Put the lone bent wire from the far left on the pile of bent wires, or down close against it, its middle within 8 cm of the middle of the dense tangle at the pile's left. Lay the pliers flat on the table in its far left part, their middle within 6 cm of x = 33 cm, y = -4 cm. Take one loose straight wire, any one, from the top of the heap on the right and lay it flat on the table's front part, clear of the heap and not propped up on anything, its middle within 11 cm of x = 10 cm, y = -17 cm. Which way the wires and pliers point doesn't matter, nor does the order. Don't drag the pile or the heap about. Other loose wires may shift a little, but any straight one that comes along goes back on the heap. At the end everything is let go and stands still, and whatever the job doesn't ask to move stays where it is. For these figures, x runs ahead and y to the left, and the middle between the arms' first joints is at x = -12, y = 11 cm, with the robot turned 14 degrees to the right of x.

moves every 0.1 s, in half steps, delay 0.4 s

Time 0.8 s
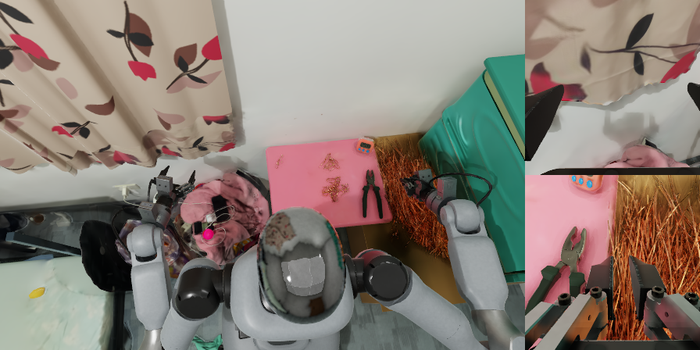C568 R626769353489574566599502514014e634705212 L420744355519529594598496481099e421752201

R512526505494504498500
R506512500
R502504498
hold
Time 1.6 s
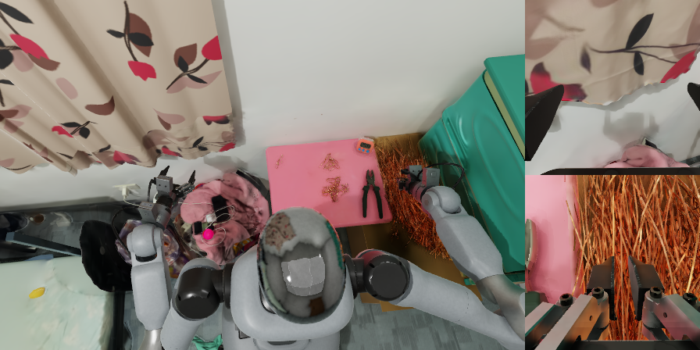C568 R631787359500582558600500500013e644698231 L420744355519529594598496481099e421752201

R503526518e517466545
R505520514e514464539
R506516508
R506508504
R504504500
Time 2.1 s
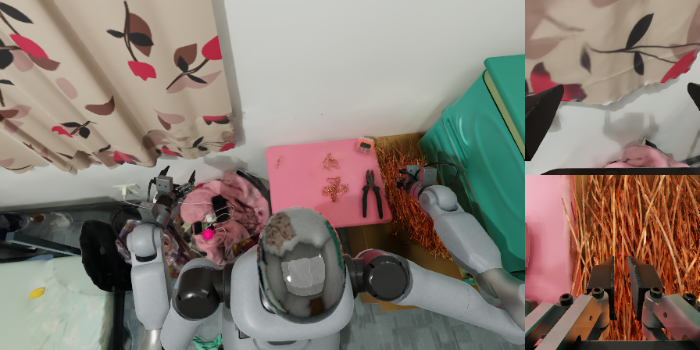C568 R631791362500582558600501500013e646697235 L420744355519529594598496481099e421752201

R506504498
R506504498
R506504498
R504504498
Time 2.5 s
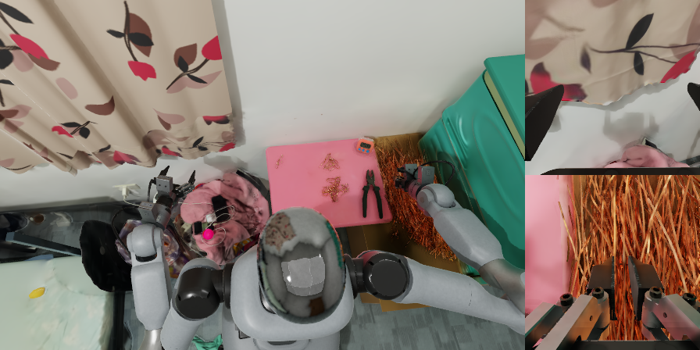C568 R631793364500581558600500500013e647693240 L420744355519529594598496481099e421752201

R504502496
R504502496
R504502496
R504502496
R504502498
R504502498
R504502498
R504502498500502498488
R504502498500502498488
R496502498500500500495
R492500500
R492500500
R494500500
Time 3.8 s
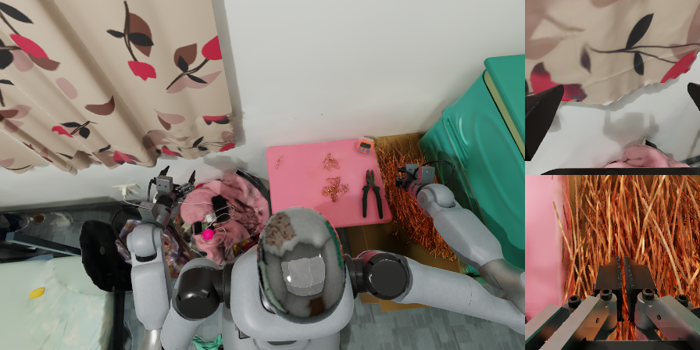C568 R632793364501581558600499499003e647693240 L420744355519529594598496481099e421752201

R495488512506500502500
R495476524510500501500
R496456542518498501500
R496438560526498500500
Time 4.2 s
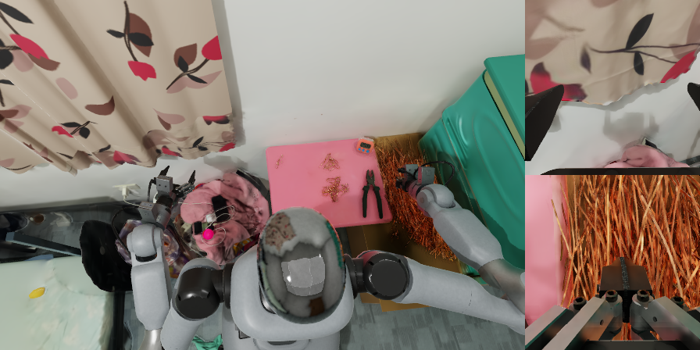C568 R632794364501582558600499499001e647693240 L420744355519529594598496481099e421752201

R497440558524500499500e502496504
R495448550520500499500e502494508
R494468530512498499500
R495482516
